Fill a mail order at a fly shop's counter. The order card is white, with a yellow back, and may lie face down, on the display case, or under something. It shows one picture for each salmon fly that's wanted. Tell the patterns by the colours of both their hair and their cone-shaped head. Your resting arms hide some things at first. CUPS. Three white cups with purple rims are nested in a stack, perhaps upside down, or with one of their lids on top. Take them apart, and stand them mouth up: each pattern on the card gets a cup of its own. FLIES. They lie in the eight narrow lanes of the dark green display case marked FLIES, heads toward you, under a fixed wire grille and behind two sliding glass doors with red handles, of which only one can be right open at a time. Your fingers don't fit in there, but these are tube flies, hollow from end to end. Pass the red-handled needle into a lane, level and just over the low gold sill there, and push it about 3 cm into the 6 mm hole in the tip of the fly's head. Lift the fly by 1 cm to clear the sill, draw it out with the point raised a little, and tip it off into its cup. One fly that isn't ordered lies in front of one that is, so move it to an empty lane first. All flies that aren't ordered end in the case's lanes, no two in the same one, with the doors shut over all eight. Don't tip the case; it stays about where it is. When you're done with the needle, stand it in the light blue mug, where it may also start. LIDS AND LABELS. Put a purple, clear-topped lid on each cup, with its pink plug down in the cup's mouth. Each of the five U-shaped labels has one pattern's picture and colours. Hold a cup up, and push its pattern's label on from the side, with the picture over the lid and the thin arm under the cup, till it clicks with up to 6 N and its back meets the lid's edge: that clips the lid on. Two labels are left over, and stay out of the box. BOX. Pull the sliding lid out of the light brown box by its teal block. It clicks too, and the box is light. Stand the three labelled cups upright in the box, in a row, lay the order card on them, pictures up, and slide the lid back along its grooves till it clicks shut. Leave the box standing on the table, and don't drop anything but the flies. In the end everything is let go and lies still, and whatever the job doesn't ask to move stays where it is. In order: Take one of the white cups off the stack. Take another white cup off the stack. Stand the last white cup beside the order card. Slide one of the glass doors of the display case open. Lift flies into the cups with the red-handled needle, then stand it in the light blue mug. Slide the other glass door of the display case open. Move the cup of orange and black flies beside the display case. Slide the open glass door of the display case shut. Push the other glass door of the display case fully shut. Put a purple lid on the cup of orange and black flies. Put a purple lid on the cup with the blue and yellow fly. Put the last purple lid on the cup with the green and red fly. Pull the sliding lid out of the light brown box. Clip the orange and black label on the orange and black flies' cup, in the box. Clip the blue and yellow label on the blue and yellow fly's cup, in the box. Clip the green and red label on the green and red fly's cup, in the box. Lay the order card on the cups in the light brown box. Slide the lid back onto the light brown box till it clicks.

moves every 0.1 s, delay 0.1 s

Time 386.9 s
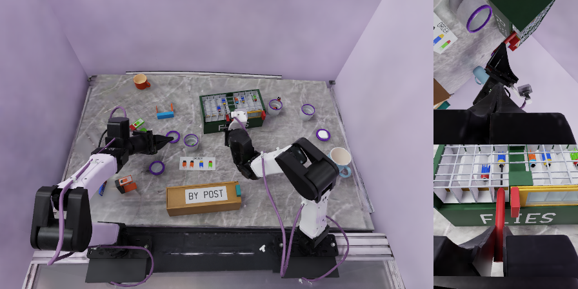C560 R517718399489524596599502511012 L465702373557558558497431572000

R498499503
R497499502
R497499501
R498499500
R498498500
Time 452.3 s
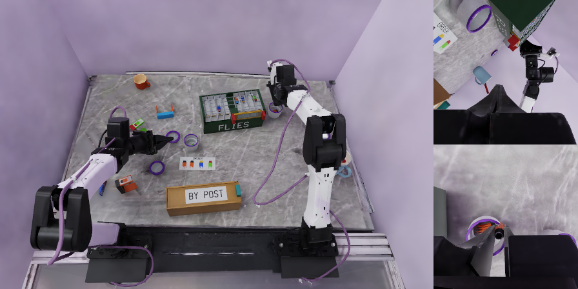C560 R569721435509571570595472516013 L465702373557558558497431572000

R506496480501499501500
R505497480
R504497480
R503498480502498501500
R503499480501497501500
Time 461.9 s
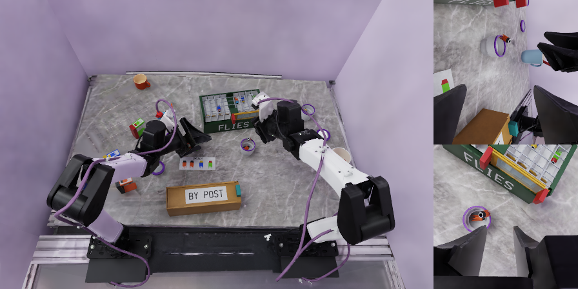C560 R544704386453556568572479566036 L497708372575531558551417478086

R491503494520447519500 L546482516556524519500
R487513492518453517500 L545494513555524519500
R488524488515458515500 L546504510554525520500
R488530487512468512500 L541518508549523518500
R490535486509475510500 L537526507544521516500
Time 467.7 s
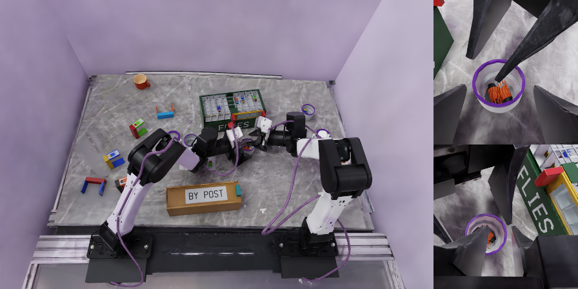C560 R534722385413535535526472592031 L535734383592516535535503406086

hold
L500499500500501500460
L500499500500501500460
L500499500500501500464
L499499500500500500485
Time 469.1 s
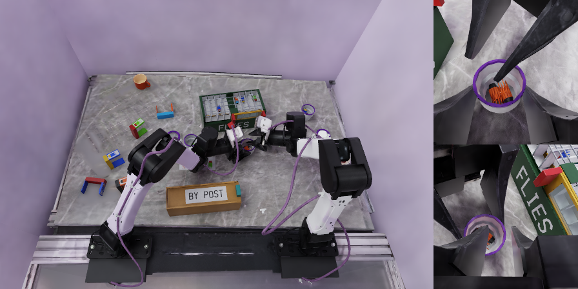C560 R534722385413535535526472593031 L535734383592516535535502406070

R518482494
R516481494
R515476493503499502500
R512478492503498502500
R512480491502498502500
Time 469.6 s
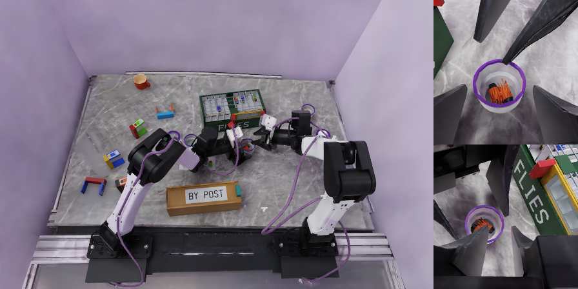C560 R538720385414537536527474593031 L535734383592516535535502406085

R511481492502498502500
R507483493502497502500
R506484494502497502500
R507484494502498502500
R508483494503498502500
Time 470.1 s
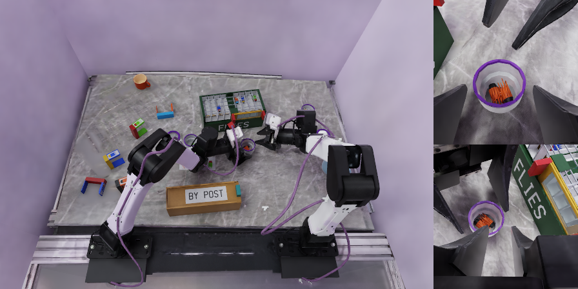C560 R541717383414537535527475593031 L535734383592516535535502406085

R509481494503498502500
R507482494503498502500
R505484495503498503500
R503487495503498503500
R502489495503498503500
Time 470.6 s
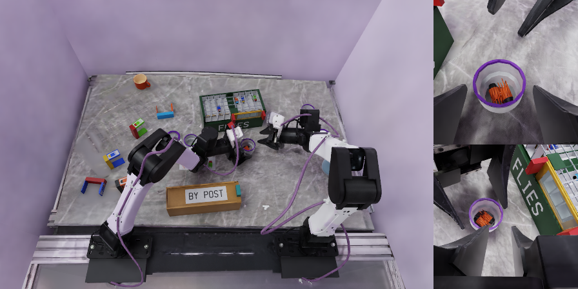C560 R543715383414537535527474593031 L535734383592516535535502406085

R502489495503498502500
R502489496503498502500
R501491496502498502500
R500494496
R500499497
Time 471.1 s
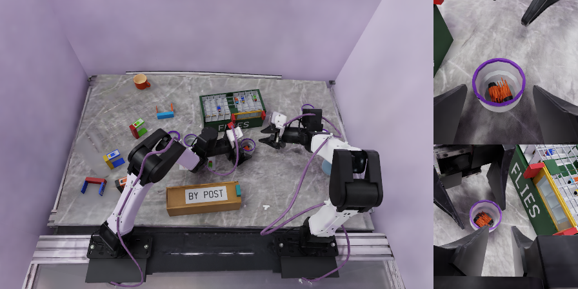C560 R544712382413534535526472592031 L535735383592517535535502406085

hold
hold
hold
hold
hold
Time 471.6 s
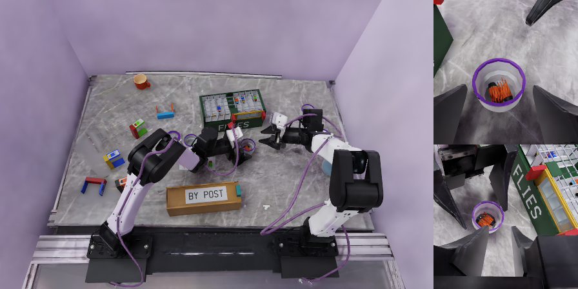C560 R544712382412534534526473593031 L535735383592517535535502406085

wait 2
R497500505498505499469 L495496500
R493499508495510499469 L491492500
R489498515492519498480 L485487498
R486499520489527497500 L483476496
R484501526485535496500 L476467496502500498500
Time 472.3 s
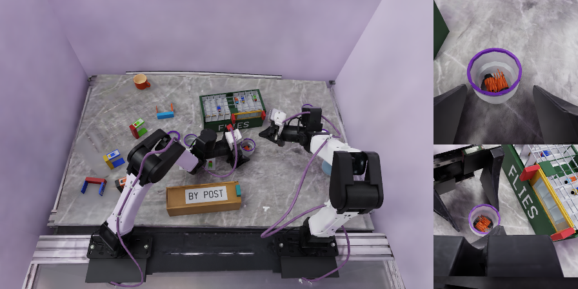C560 R541711384416536540534477591000 L532736380592519535535501406085

R485501532483542496500 L472463495503500498500
R487501539480550496500 L466467492500497500500
R488495545480555496500 L462472489498494502500
R490491550482558496500 L455475487495490504500
R494499546480558496500 L449477488493486506500
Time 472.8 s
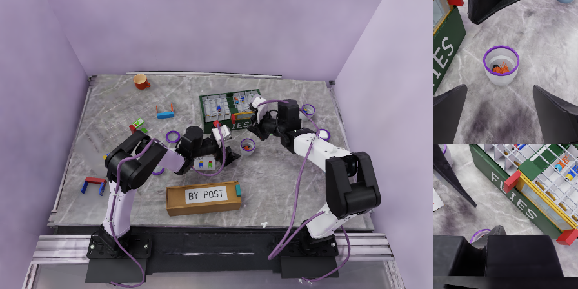C560 R530707395441550563569492571000 L519723376590518539540501408085

R500511536479554495500 L441477489492481507500
R504515527480549495500 L436479490490479508500
R507514520484541495500 L431481488488477509500
R507512515487535495500 L428484487486475510500
R507511511490528495500 L425488484484474511500
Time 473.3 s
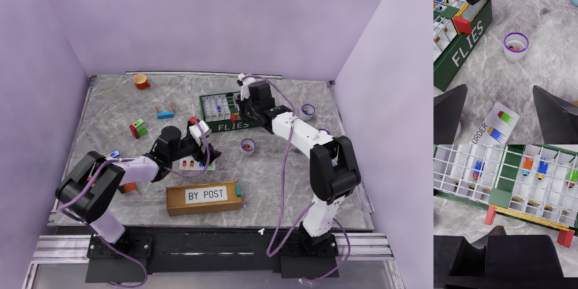C560 R526707407474566570594501533000 L497708371578525558560499420085

R506510509493524495500 L424493481483474512500
R506510505495517496500 L422497479481474512500
R505508503498513496500 L421502476479474513500
R504507503500509497500 L420502475478474513500
R503505505501507497500 L422497475479475512500
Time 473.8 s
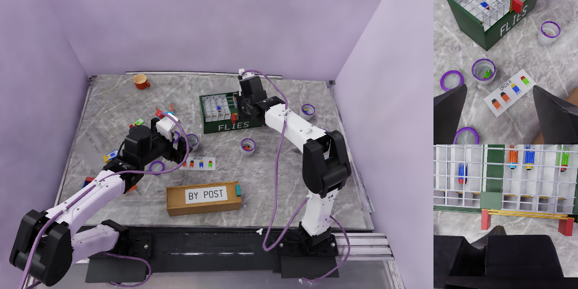C560 R527708408486573567598502518000 L470697364553538575582498443085

R501504507502506497500 L423488476481475511500
R501503507503505497500 L424484475482476510500
R500503507503505497500 L428485473482477510500
R501501505502503498500 L432487472482479510500
R501498505503503499500 L444491474484484509500
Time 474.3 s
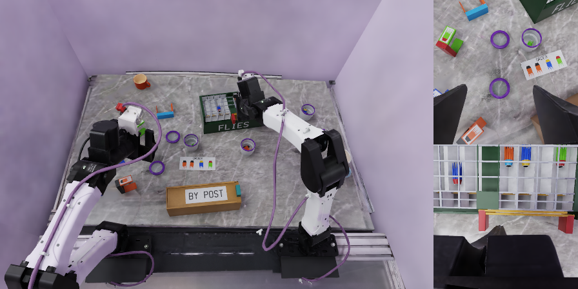C560 R527710408490573568599500515000 L444688359526552582596499471085

R501497505 L454493477486487508500
R500496504 L473498483489494506500
R499497502 L487499488493498504500
R499498501 L495501494495501503500
L497500497496501503500
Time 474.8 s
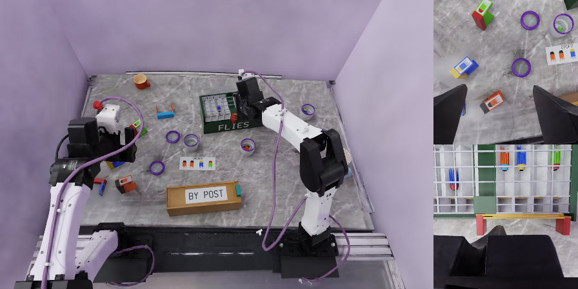C560 R528709410492571570599499512000 L431686353511562578599502485085

L497498499498501502500
L497497500
L497496501
L498497501
L499498501
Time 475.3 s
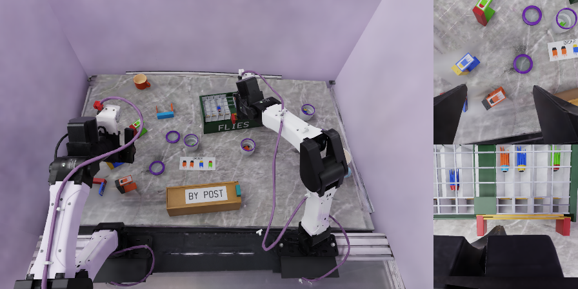C560 R527709410492571570599499512000 L430685353510563577599503485085

hold
hold
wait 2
R498508499
R497515499
R497520499
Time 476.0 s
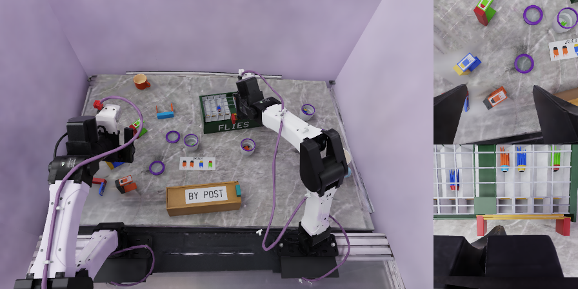C560 R527709410492571570599499512000 L430685353510564576599504485085

R497522497
R498526495497499499500
R497525496497500499500
R498525495497500499500
R498525495497500499500
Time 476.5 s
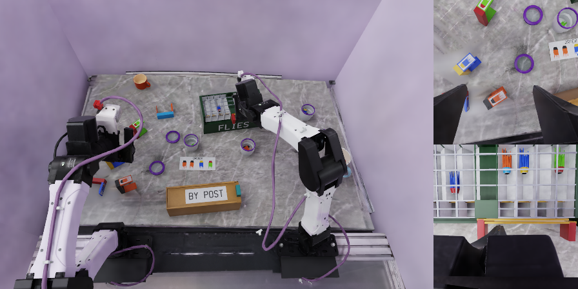C560 R526712411491570571599499513000 L430685353510564576599504485085

R499525494497500499500
R499525495497500499500
R499523495497500499500
R499520495497501499500
R500517494
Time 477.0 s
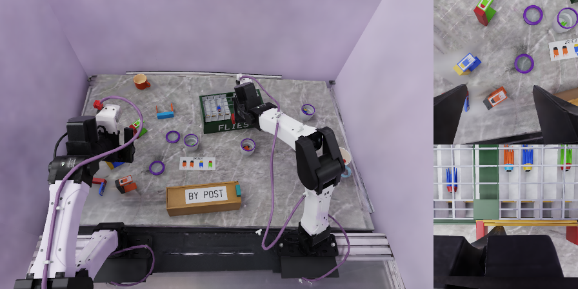C560 R526715411491570571599499513000 L430685353510564576599504485085

R500515494
R501515494497501499500
R502515494497501499500
R502514495497500499500
R502511497
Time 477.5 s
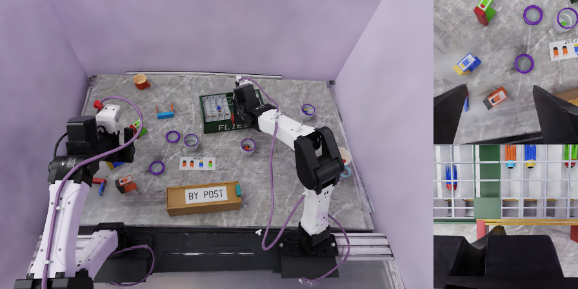C560 R526717410491571570599500513000 L430685353510564576599504485085

R501504499
hold
R500498501
R500498501
hold
R493498499
R486499497
R476498496
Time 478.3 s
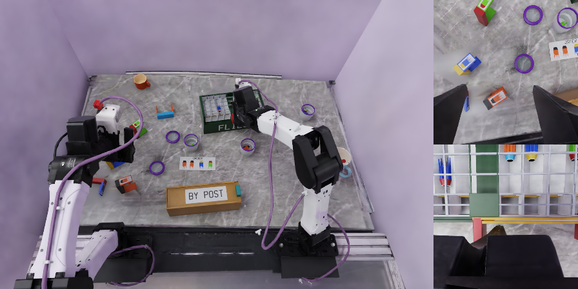C560 R525720409491572569599499513000 L430685353510564576599504485085

R470498496
R467496498
R467493498
R468493498501503499500
R469493498501503499500
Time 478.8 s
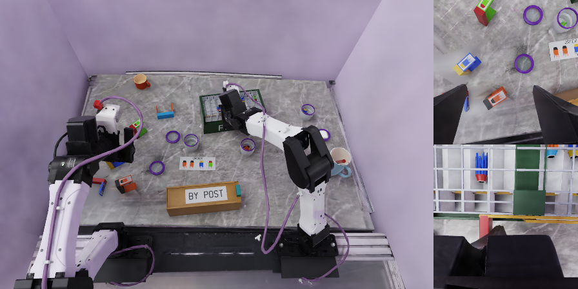C560 R512721407490572569599500515000 L430685353510564576599504485085

R470493498501503499500
R474493498501503499500
R480494498500503499500
R485493499500503499500
R488493500500503499500
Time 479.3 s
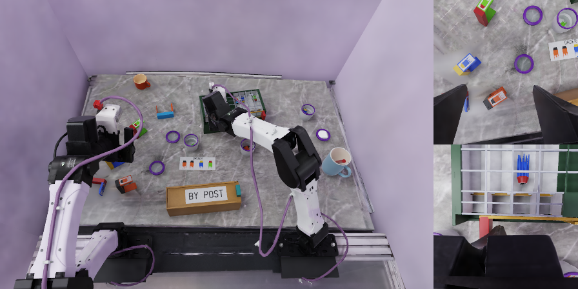C560 R502721405490572569599500515000 L430685353510564577599503485085

R489493500
R490494500
R493494501
R493494501
R492494501
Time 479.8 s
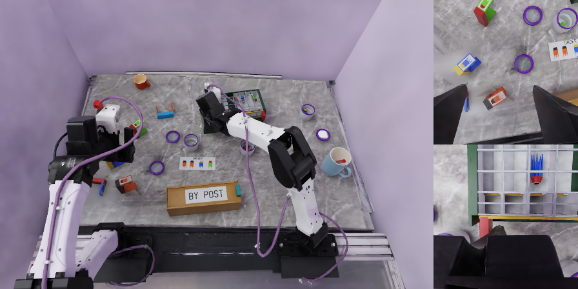C560 R498721404491572569599500514000 L430685353510564577599503485085

R490494501
R492494500
R495494501
R495494501
R495494501
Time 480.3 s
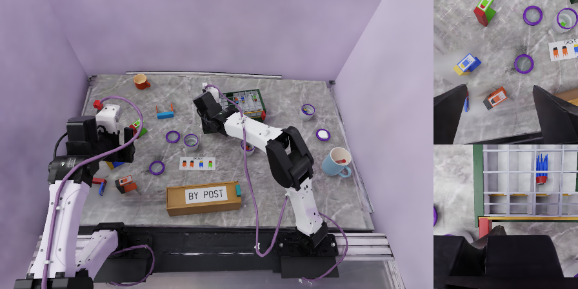C560 R497721404492572569599499513000 L430685353510564577599503485085

R495494501
R496494501
R495494501
R495494501
R496495501
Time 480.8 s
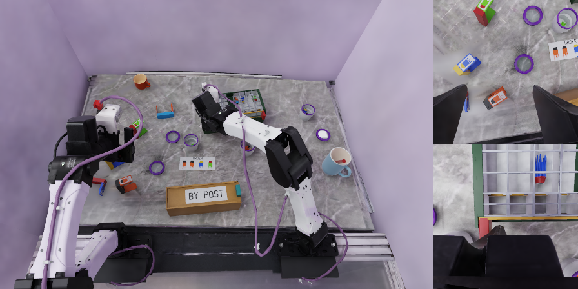C560 R497720405494572569599497512000 L430685353510564577599503485085

R496497500
R496498500
R496498500
R496498500
R496498500
R496498500
R496498500
R496498500
R496498500
R497498500
R497498500
R497498500
R497498500
R497498500
R497498500
R498498500
R497498501
R503498499
R508498498
R510492491
R511486484
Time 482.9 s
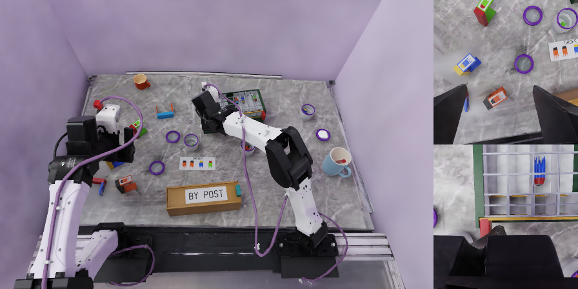C560 R497720405493572570599498512000 L430685353510564577599503485085

R517477475
R523471470
R537472472
R551479476498502496500
R558492483496504493500
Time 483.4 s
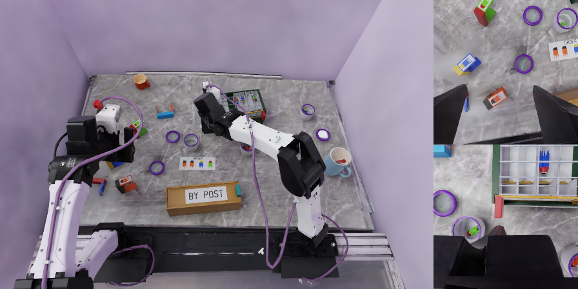C560 R497708395484568572598506516000 L430685353510564577599503485085

R564499485496504491500
R569501488495505491500
R575501485495504490500
R577498490496503490500
R576498495496502490500
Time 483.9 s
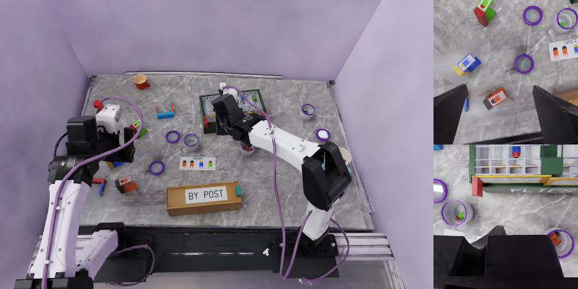C560 R511703390484568572599507515000 L430685353510564577599503485085

R576502499496502490500
R562510498495502489500
R556517506494501489500
R551520515494500490500
R553523522494500490500
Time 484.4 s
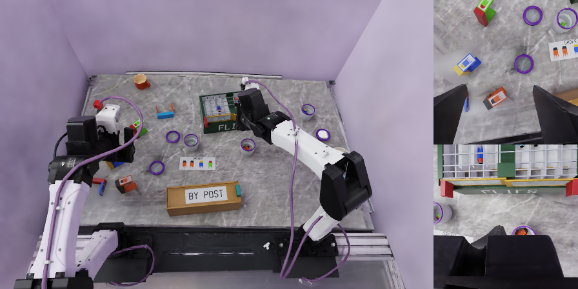C560 R525699394484566573599507515000 L430685353510564577599503485085

R553527529494502490500
R545529529493501490500
R535526526494500491500
R529517517495500492500
R529514514496501493500
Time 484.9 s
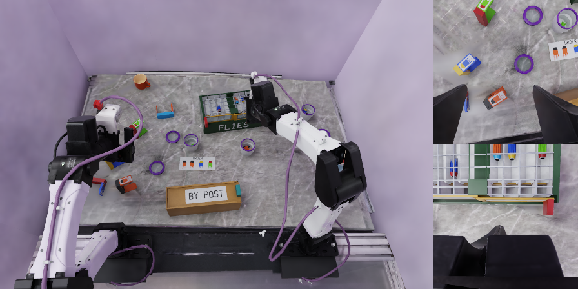C560 R534704404486568572599505514000 L430685353510564577599503485084

R529514512495502493500
R531515514495502493500
R532518512494503492500
R531518507494503492500
R530517506494503492500
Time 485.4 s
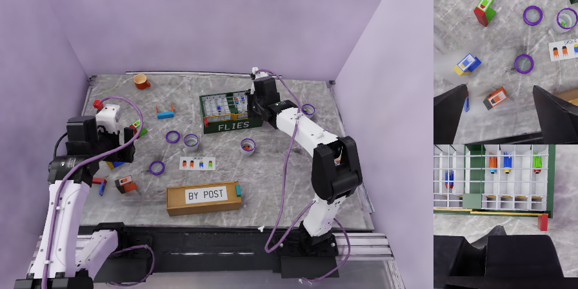C560 R535704409485567573599505516000 L430685353510564577599503485084

R530516506494503493500
R531516507494503493500
R532517507494503493500
R530517504494503492500
R529516501494503492500
